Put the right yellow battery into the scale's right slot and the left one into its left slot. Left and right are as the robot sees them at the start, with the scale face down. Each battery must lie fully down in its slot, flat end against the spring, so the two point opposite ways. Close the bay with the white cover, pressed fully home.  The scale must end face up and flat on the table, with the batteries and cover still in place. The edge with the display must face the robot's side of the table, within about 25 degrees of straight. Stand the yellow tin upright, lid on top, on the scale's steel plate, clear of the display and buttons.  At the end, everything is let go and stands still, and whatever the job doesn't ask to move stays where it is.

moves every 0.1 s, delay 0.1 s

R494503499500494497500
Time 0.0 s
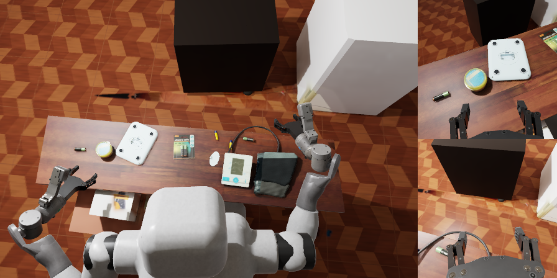C572 R566764358477559577596503526072e566754235 L376765304529559576593503462073e404737190

R489506498499488494500
R486509497498485492495
R486509497498484491495
R486510497499484490494
R486510497499483490500
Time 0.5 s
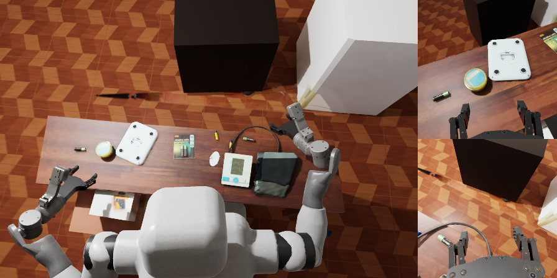C572 R560766357467563571588492547068e574750235 L376765304529559576593503462073e404737190

R484510496498483491495
R486509498498484491500
R486508498499484491500
R486508498499483491500
R485508498499483491495
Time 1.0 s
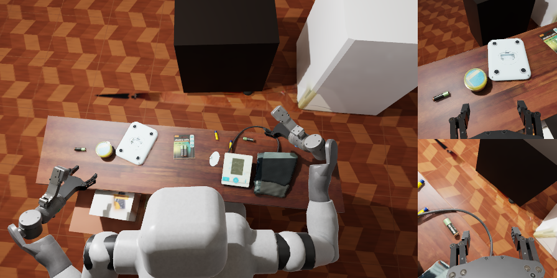C572 R552771355458571557565480573063e585743240 L376765304529559576593503462073e404737190

R486507499499484491495e523481514
R485507498499484491494e523479516
R487508498499483490500
R486508498499483490495
R486507499499484491500
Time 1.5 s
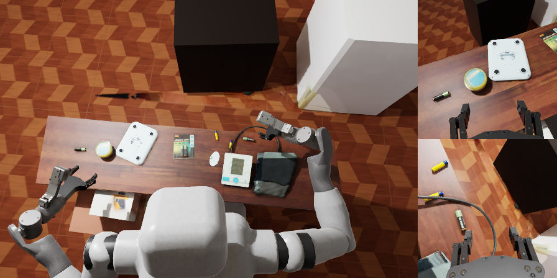C572 R545775353455578544539473588056e593736247 L376765304529559576593503462073e404737190

R485507499499484491495e512482522
R486507499499484491500e513480523
R488507499499483490495
R486506499499483491500
R485506500500483491500
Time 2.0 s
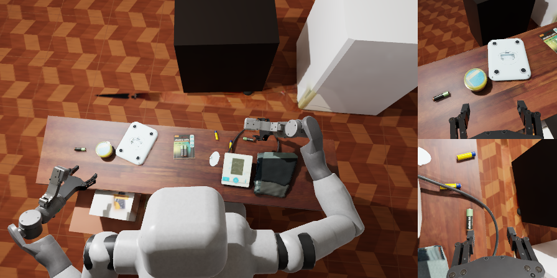C572 R537780351458586528504470595048e596729259 L376765304529559576593503462073e404737190

R484506499500484491500e502486524
R484506499499484492495e502483526
R488506499499483491495
R488506500499483491494
R485506500499484491500
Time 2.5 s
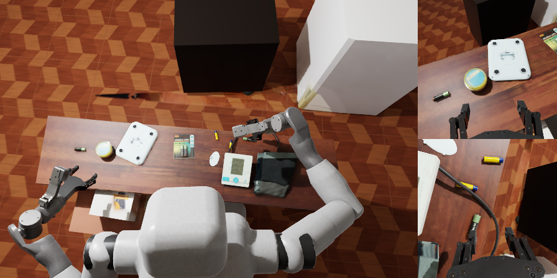C572 R530784350466593516470474592043e594724271 L376765304529559576593503462073e404737190

R486506500500484491495e494486525
R486506499500483492500e496483525
R491507500499483490495
R489508500499484490500
R485510500499484492500
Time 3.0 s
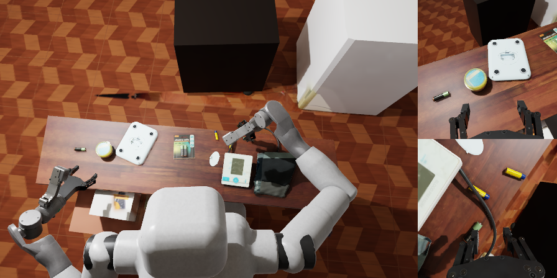C572 R524788348478597506441482579036e588720282 L376765304529559576593503462073e404737190

R485512499499483492500e487487524
R487513499499483491500e487484525
R492511501500485491500
R494508501500491494500
R495507500500492495495
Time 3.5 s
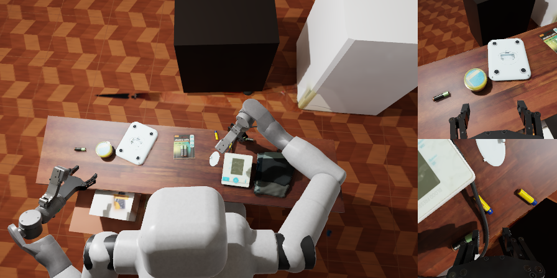C572 R518795347490600501422491561036e581717291 L376765304529559576593503462073e404737190

R496507500500492496495e493485514
R495506499499493496500e494481515
R500504502500493495500
R498502502500495497500
R498503501500496497500
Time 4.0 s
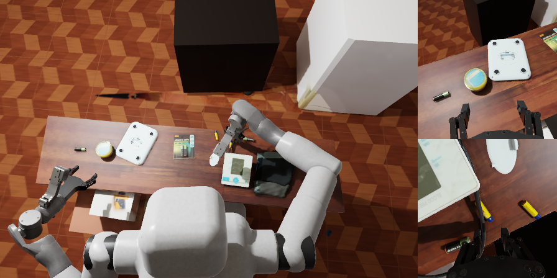C572 R516798347496600500414497552031e577713296 L376765304529559576593503462073e404737190

R498504500500495497500e494485511
R497505500500494497500e493481513
R502501503501496497500
hold
hold
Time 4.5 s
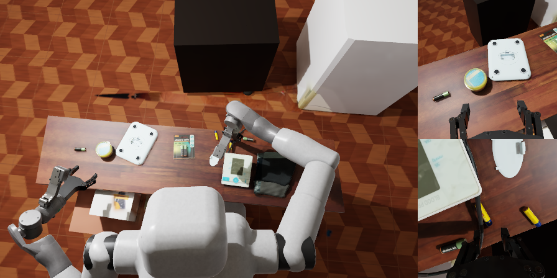C572 R515799347500600500411500546031e575709299 L376765304529559576593503462073e404737190

hold
R500500499500500500468
R501500498500500500468
R501502498500500500481
R501505499e498487506
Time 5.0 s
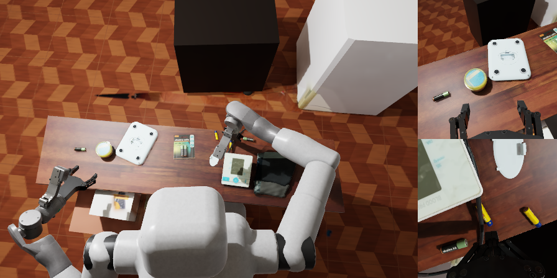C572 R515799346500600500411500546000e575708300 L376765304529559576593503462073e404737190

R500507499e497485507
R504505503
R501504502
R500505500
R500506499e496493504
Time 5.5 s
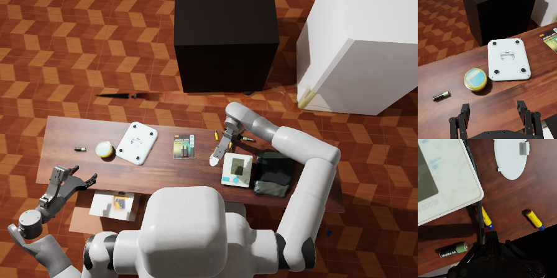C572 R515802347500600500411500546000e574705301 L376765304529559576593503462073e404737190

R500506498e496491505
R502503502
R501502502
R500503500
R500503499
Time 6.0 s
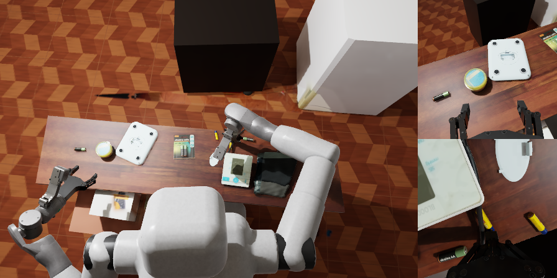C572 R516804347500600500411500546000e572703303 L376765304529559576593503462073e404737190

R500503499e497493504
R500504499e496492504
R501503501
R500500500
hold
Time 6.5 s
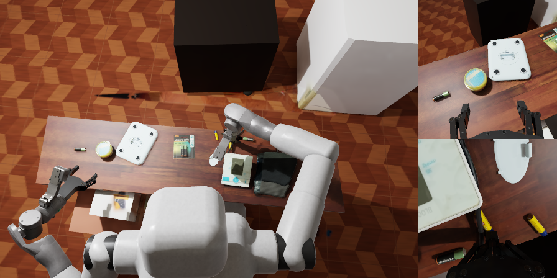C572 R515805346500600500411500546000e571701303 L376765304529559576593503462073e404737190

R500500499
R500500500
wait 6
R499501500
R497503500
R495503500
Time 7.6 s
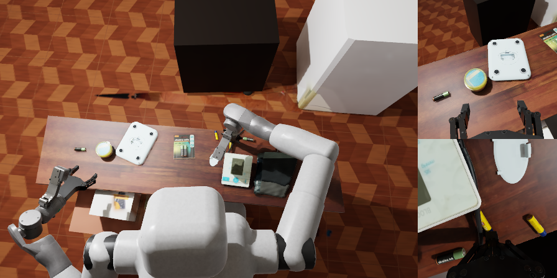C572 R515804347500600500411500546000e571701304 L376765304529559576593503462073e404737190

R494503500
R494502499e493495505
R493502499e493494505
R494501499
R496500498
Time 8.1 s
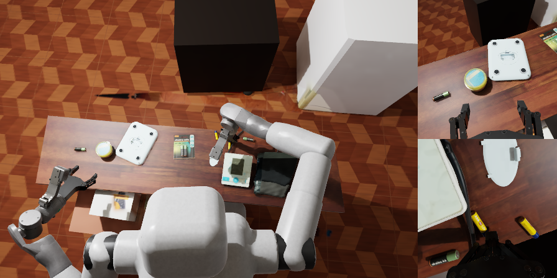C572 R512805347500600501411500546000e568700305 L376765304529559576593503462073e404737190

R496500498
R498500499
R498501499
hold
R500503500
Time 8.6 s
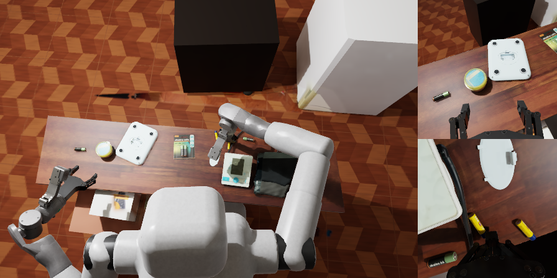C572 R511805347500600500411500546000e567700305 L376765304529559576593503462073e404737190

R500500500
R500500500
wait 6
R500498500
R500496500
R501494500498492499519
R502491500496484499519
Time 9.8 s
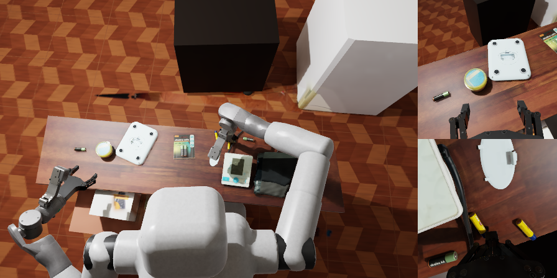C572 R511804346500600498409501542003e566699306 L376765304529559576593503462073e404737190

R503493502496481498515
R504495502497482498500
R503496501496482498500e487490507
R503496502496481498500e485490507
R503496504498489498500
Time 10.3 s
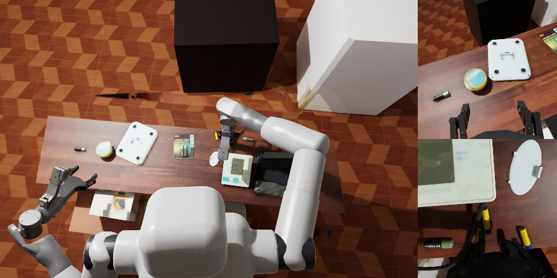C572 R512802345505600491401506511018e563697308 L376765304529559576593503462073e404737190

R501498503
hold
hold
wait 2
R500502501
R500505500
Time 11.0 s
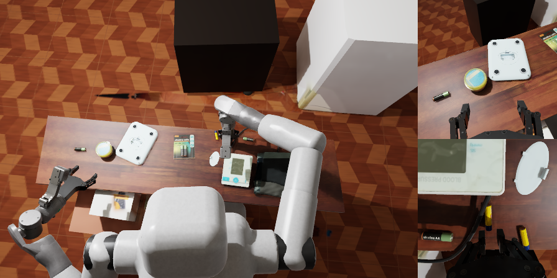C572 R513801347507599491400507505018e560696309 L376765304529559576593503462073e404737190

R500506500
R500507499
R500508499
R500507498
R500506498
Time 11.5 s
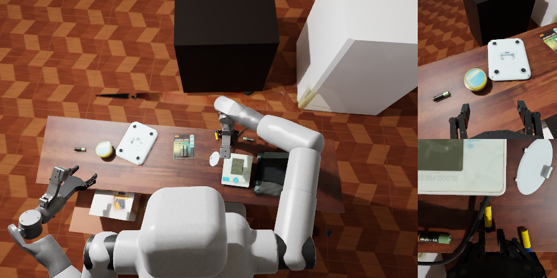C572 R513804347507599491400507505018e559697309 L376765304529559576593503462073e404737190

R500506499
R500506499
R500505498
R500505498
R500505499
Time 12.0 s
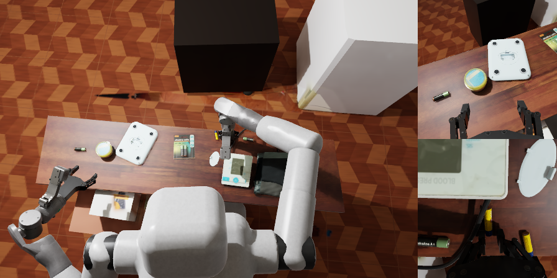C572 R513805347507599491400507505018e559698309 L376765304529559576593503462073e404737190

R500500500
R500500500
hold
hold
R499501499500500500482
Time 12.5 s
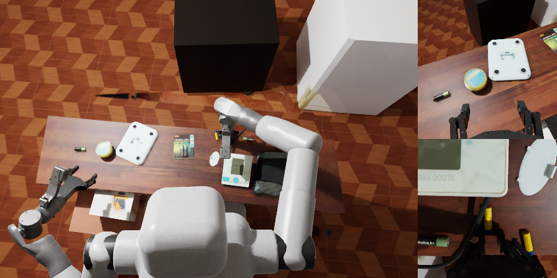C572 R513805347507599491400507505018e558698309 L376765304529559576593503462073e404737190

R500500499500500500482
R495498500500500500491
R491497500500500500491
R486490500500500501491
R484484500
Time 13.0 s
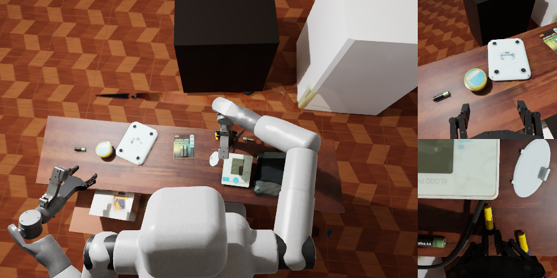C572 R510804346507599490400507505009e557697309 L376765304529559576593503462073e404737190

R477476498
R472471495
R481480497e492484504
R493492501e495490502
R502499502
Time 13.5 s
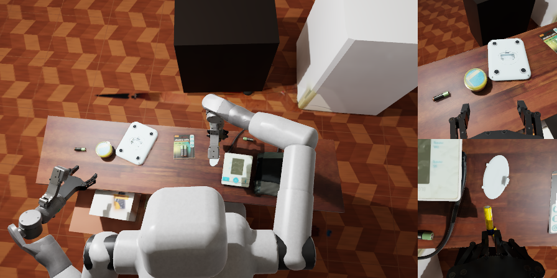C572 R501795344506599490400506505009e554693310 L376765304529559576593503462073e404737190

hold
hold
R492500493501506499491
R484502485501512499491
R476503477500515500491
R474503474499517501491
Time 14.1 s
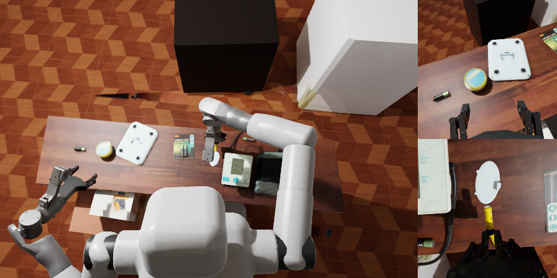C572 R498796341506599491402508518009e553692311 L376765304529559576593503462073e404737190

R473504472499517501491e491496502
R474504472499517500491e488495503
R476503475500517499491
R474503475500517500491
R473503473500517500491
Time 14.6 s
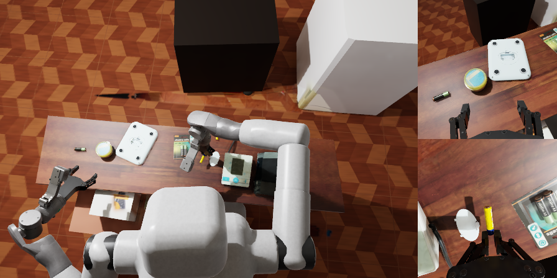C572 R484797327502599490415507552009e549693311 L376765304529559576593503462073e404737190

R474503473500517500491
R483502482499509501491
R485503484499508501492
R485504486500512500491
R487503486499509501491
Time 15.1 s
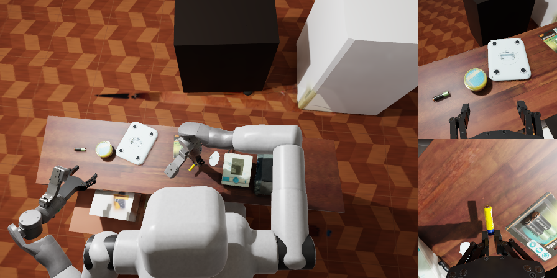C572 R475799317500599490430507571009e546697311 L376765304529559576593503462073e404737190

R491506489499504501491
R492508492e493504500
R493509492e492504500
R496507495
R497507496
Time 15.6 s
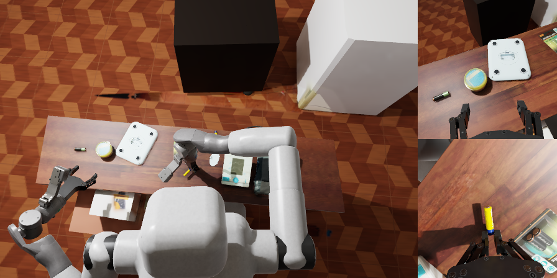C572 R472802313499599489432507573009e543699310 L376765304529559576593503462073e404737190

R498507497
R499507498
R499505498
R499505499
R500506499
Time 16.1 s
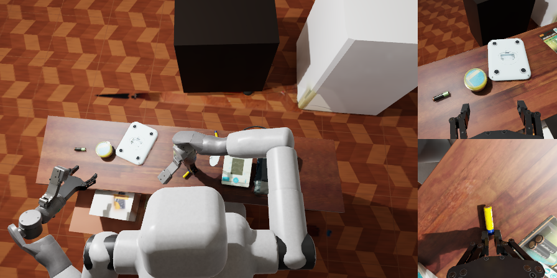C572 R471804313499599489432507573009e542701310 L376765304529559576593503462073e404737190

R500505499500501500514
R500503499500501500510
R500501500500500500508
hold
hold
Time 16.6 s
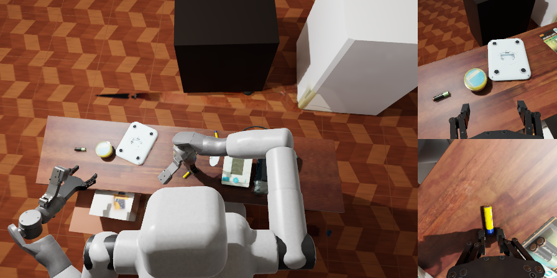C572 R471805313499599489433507573018e543700310 L376765304529559576593503462073e404737190

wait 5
R500493500
R500486500
R506473503501497501500
R513463506501493501500
R526459513501490501500
R535459518502488502500
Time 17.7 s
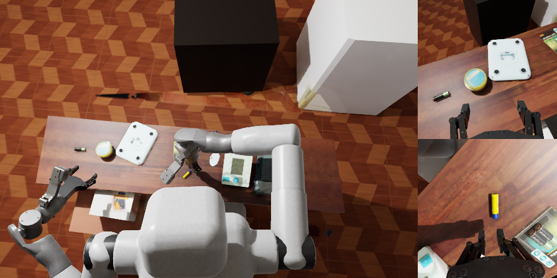C572 R475795313499599488427507568018e547694311 L376765304529559576593503462073e404737190

R537471520503490502500
R535483518502492501500
R534489516501493500500
R522492512501496500500e513482495
R522492512501496501500e512482495
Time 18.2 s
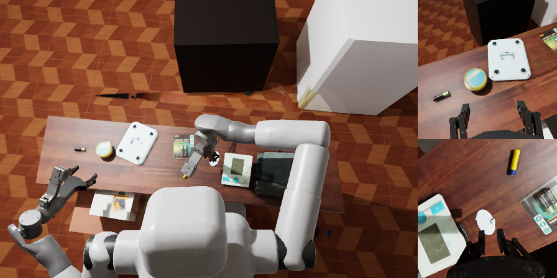C572 R492784322499600490417504555018e563683308 L376765304529559576593503462073e404737190

R529490514501494501500
R535490517502494500500
R523493511501496500500
R523494510501496500500
R529493511501494501500e516487490
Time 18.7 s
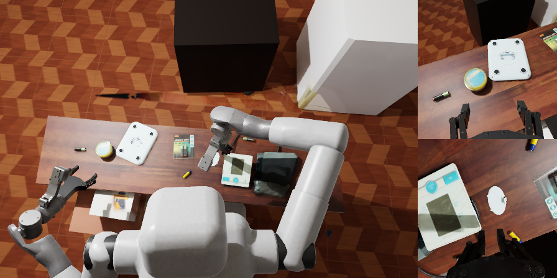C572 R504781328499600491411503545018e570677305 L376765304529559576593503462073e404737190

R535492513501494501500e519486488
R524493510501497500500
R523496508501498500500
R525497506501497501500
R526497506500498501500
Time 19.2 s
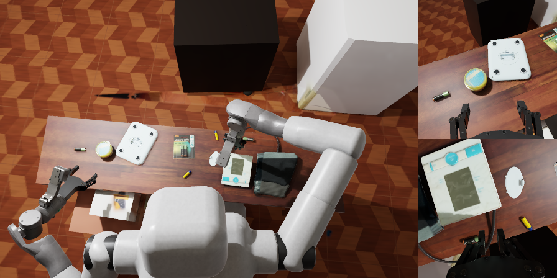C572 R519779332498600492407502538018e577673301 L376765304529559576593503462073e404737190

R520497505500498501500
R516497505501498500500
R508498503e502493497
R506498503
R508497502
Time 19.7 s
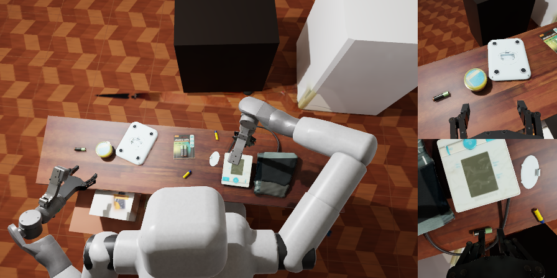C572 R525778334498600492406501535018e582672298 L376765304529559576593503462073e404737190

R508498503501499500500
R507498503
R506498502
R507498502500499501500
R507498502
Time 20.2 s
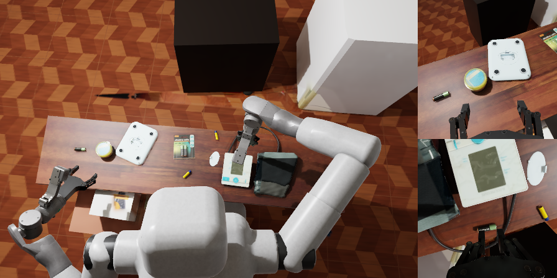C572 R529778334498600492406501533018e583671297 L376765304529559576593503462073e404737190

R505498503
R502498502
R500499502
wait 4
L504503504499504502495
L507506507499508504495
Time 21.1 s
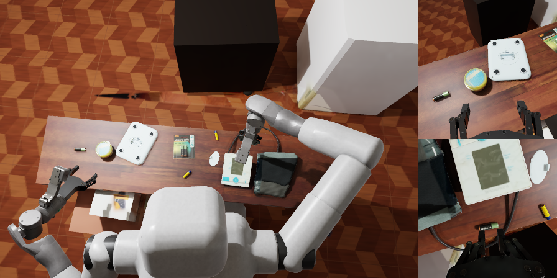C572 R530778335498600492406501533018e584671296 L376765304529559575592503462072e403736190

L509507509499510504500e473483501
L509508509498510503493e469478501
L509512506496511504494
L509511507497510504500
L507507506499507503500
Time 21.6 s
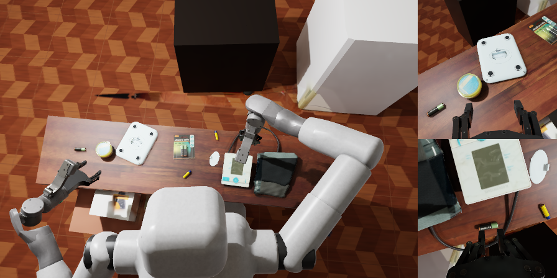C572 R530778335498600492406501533018e584671296 L380768309537564568584508446063e391730192

L507506507499508503493e478483506
L508507508498510504494e473479509
L509510507497511505500
L507508505498507503500
L507507506499507503493
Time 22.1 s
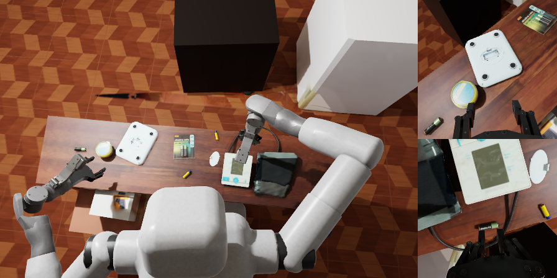C572 R530778335498600492406501533018e584671296 L384772313543568559573511433057e380723198

L508508508498509504493e479484515
L509508509498511504495e476480519
L506508505498508504500
L506508505498507503494
L508508508498509504494
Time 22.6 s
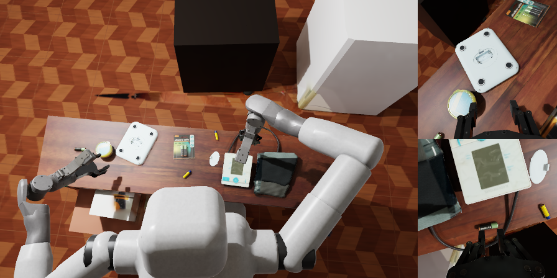C572 R530778335498600492406501533018e584671296 L387775316547572551563513423050e372718204

L508508510498510505500
L506506507499508503500e486485518
L506506507499508503494e486483519
L507509506498509504494
L509509508498510504500
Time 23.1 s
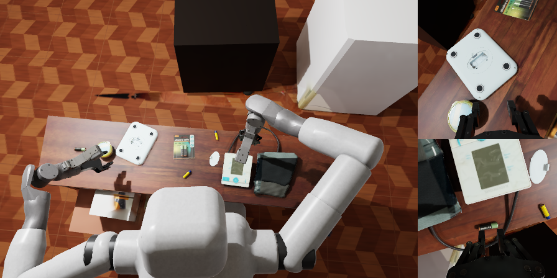C572 R530778335498600492406501533018e584671296 L392779321549577540548515413041e364711215

L506506507499508503500
L505506507499508504493
L507507508498509504493
L508507509498510505500
L505506507499507504500
